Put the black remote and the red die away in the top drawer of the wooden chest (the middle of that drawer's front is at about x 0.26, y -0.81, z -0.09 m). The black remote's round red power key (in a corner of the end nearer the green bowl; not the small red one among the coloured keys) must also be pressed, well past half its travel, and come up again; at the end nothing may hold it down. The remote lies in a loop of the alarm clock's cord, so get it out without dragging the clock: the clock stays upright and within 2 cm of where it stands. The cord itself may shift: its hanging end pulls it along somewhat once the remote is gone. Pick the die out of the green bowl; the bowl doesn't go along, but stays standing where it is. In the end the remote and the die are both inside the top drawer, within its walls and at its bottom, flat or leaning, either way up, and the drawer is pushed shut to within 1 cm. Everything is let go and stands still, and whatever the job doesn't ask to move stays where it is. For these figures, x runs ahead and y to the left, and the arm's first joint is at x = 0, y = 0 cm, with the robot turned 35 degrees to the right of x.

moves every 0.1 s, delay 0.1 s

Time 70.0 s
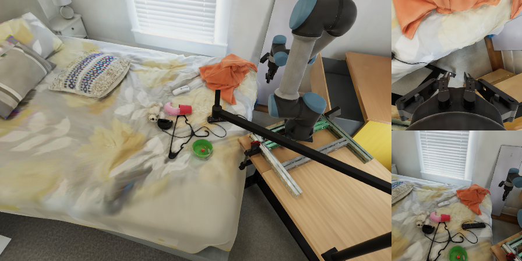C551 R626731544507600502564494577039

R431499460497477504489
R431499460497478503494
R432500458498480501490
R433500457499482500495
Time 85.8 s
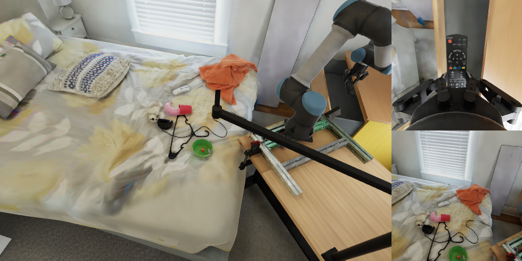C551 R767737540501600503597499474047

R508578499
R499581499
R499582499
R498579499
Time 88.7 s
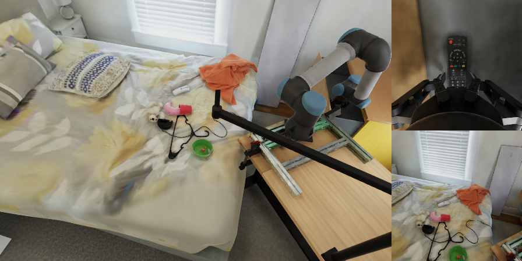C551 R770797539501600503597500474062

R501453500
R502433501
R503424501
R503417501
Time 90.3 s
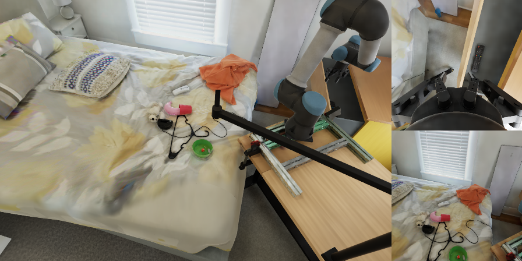C551 R728730538499600502600501495056

R425494497501488499500
R425494497501488498500
R425494497501488498500
R425495496500488499495
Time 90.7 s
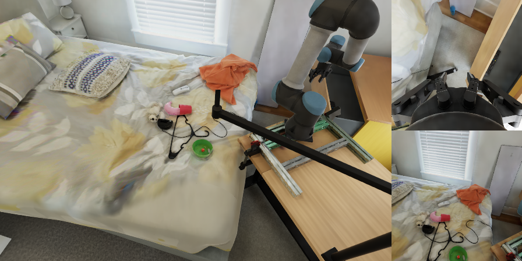C551 R700729538499600502599500510056

R426495495500488499495
R426496492500487499493
R425496490501487499500
R426496486501487499500
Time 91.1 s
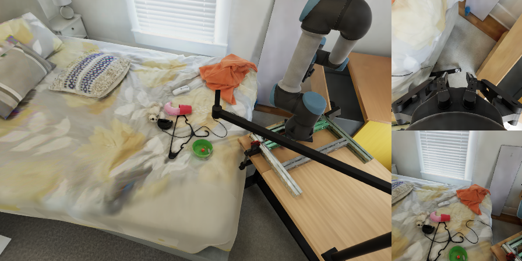C551 R672728536499600501597500526049

R426496485501488499500
R427497482500488499500
R427498480500487500500
R429498475500487500494
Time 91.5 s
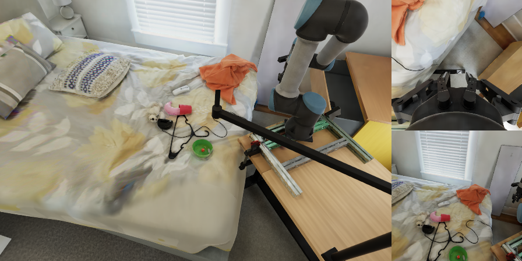C551 R645728530500600500591500541048

R430498473501487500494
R431498469501487499493
R432499467501487499500
R434499463500487499500
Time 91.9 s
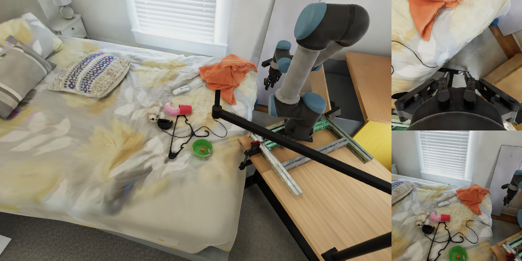C551 R619728520500600500583500555041

R435500462501487500500
R437500459501487500500
R438500456501488500500
R440500453500488500500
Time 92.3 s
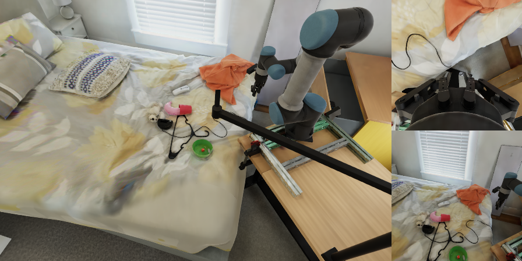C551 R594729506500600500573500568041

R442501451501488500500
R444502449501488500495
R445502447501488500495
R447502446500489500495
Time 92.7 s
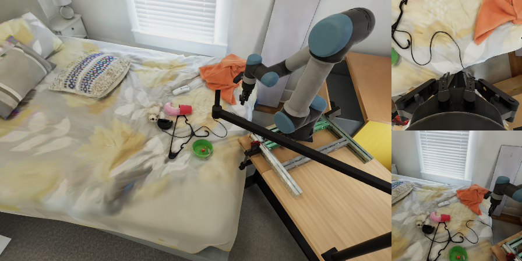C551 R573730487500600500562500579038

R449502444501489500500
R452502442501489501500
R453502440501488501500
R455502439500489501500
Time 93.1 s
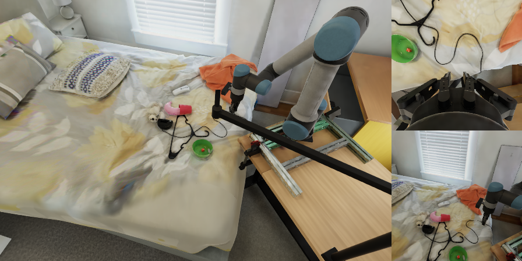C551 R555731466500600500550500587035

R456502438500489500500
R458503437500489500500
R458503436501489500500
R462503443501490501500
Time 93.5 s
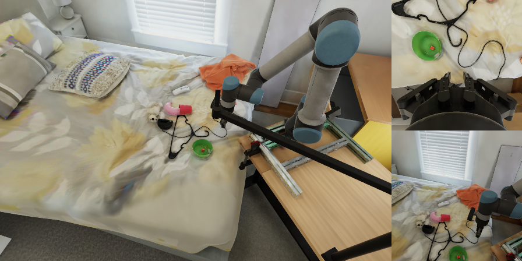C551 R539732443500600500537500593035

R467502450501492501500
R477501467500494501500
R484500477500496500500
R492499491
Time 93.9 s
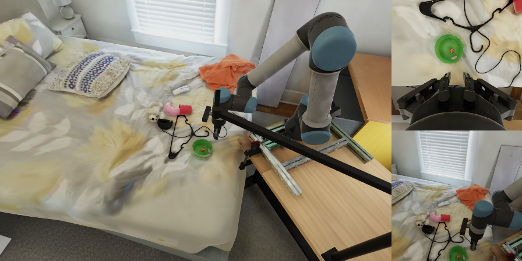C551 R528734427500600500528500596035

R496498496
R498498501
R498498501
R498498501
R498498501
R499498501
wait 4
R497503501500497500500
R494506501500494500500
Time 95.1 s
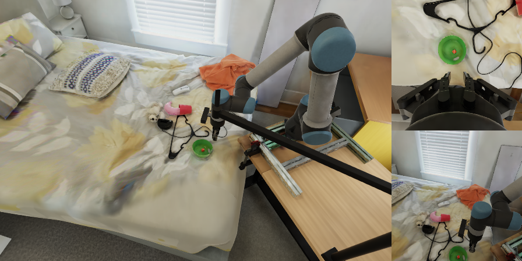C551 R527733425500600500526500596035

R486516501500485500500
R481523501500478500500
R473533501500468500495
R470536501500464500495
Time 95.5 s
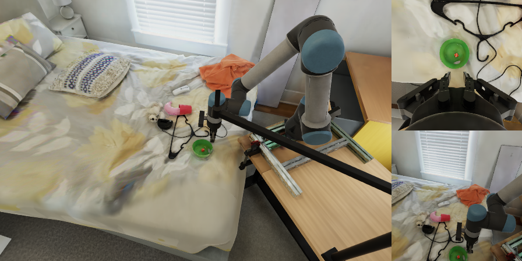C551 R521739426500600500506500600035

R470536500500465500500
R474531500500469500500
R483522499500479500500
R489516499500486500500
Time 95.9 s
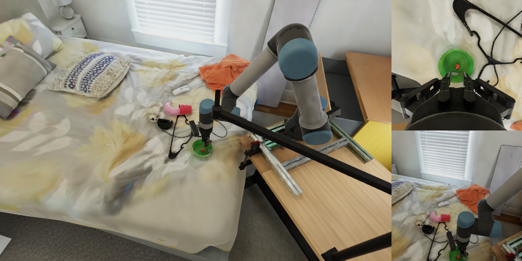C551 R511750426499600500466499594030

R496508499499494500500
R498505499
R500502499
R500502499
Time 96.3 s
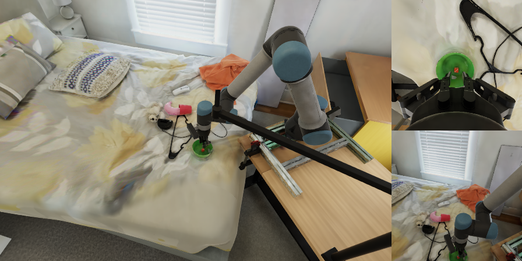C551 R509753426499600500458500591030

R500502499
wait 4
R500507500
R501514499
R501523499
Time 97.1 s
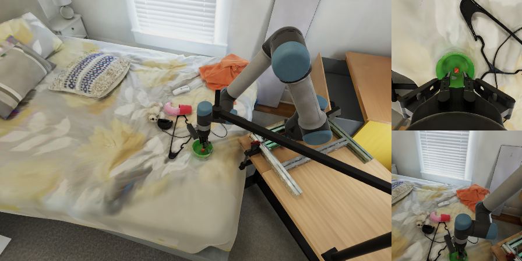C551 R509754426499600500457500591030

R501526499
R501525500
R501521500
R501514500
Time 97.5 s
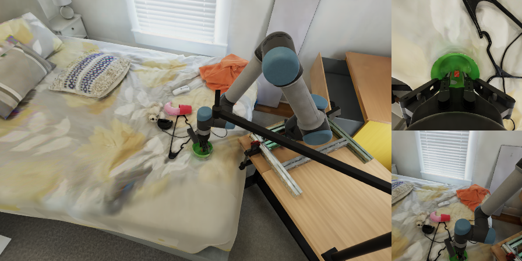C551 R509763426499600500457500590030

R500509500
R500503500500500500470
R500502500500500500470
R500500500500500500472
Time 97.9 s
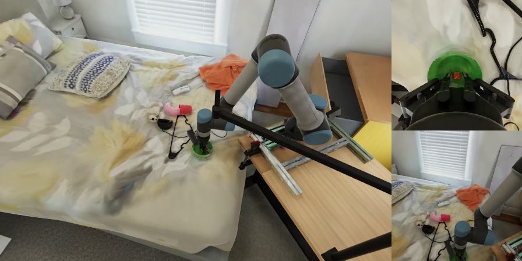C551 R509766426499600500457500590021

R501500500500500500486
R501500500500500499486
R501499500500500499486
hold
hold
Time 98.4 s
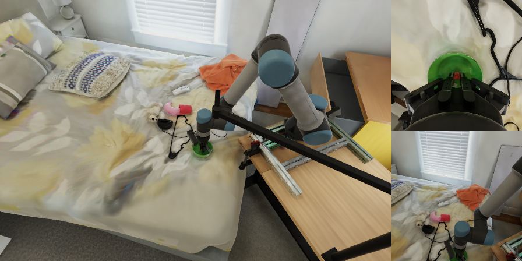C551 R509766426500600499457500590014

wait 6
R500495500
R500490500
R500478500
R499468500
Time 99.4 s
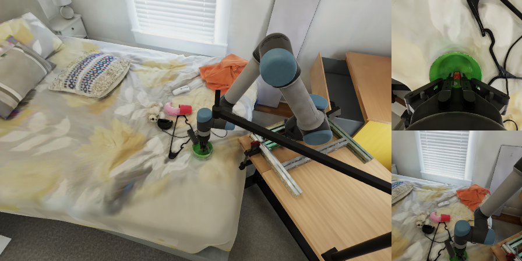C551 R510764426500600500457500590014

R499461500
R499461500
R499470500
R499479500
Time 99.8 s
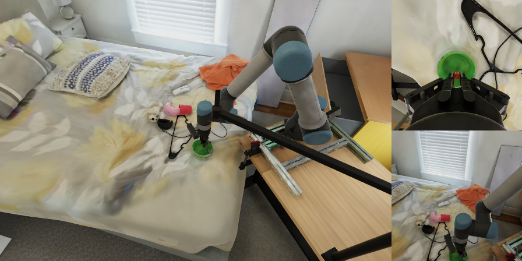C551 R510751426500600499457501590014

R499491500
R498496501
R498499501
R498499501
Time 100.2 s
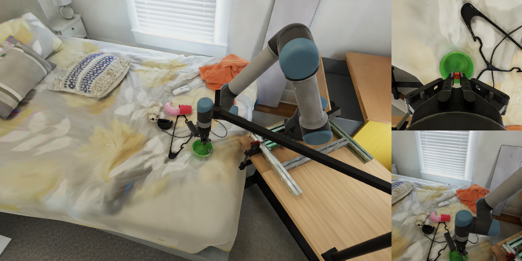C551 R510747426500600500457500590014

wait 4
R504494503
R510489507
R525477519
R536469530500501500490
R545470547500507500490
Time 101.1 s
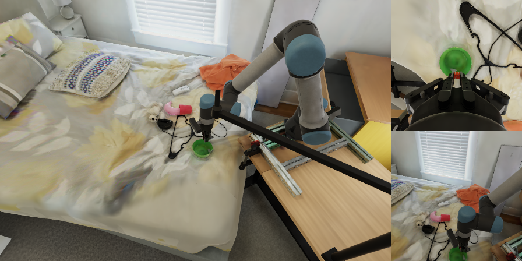C551 R515742430500600500457500590014

R548478557500513500490
R549488565500517500490
R548492566500517500490
R548495567500516500490
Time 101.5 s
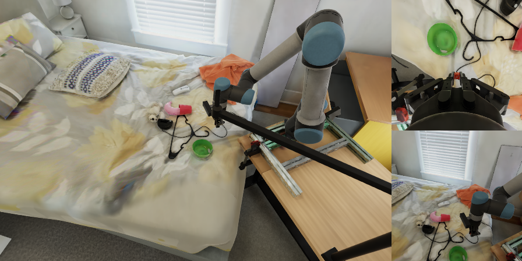C551 R532734450500600500472500596014

R550496566500516500490
R552496564500516500490
R553496563500517500490
R555496561500517500490
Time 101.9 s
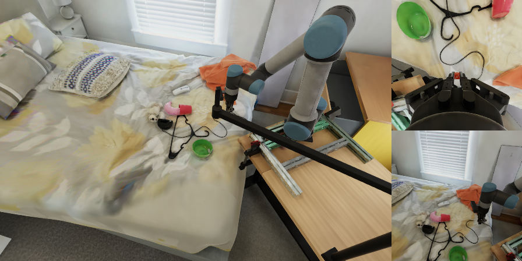C551 R551732474500600500492500600014

R556496560500517500490
R559497557500517500490
R560497556500517500490
R562498553500517500490
